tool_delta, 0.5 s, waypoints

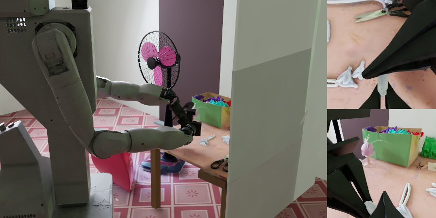R 162 755 1835, 28 9 96, 96 0 -28, 0. L 143 779 1843, 55 64 -53, -70 0 -71, 6. Base. Camera 879, 0 34 94, 100 0 0

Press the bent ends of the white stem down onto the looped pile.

R501503497501500500500 L502499500501500500494 B500500500
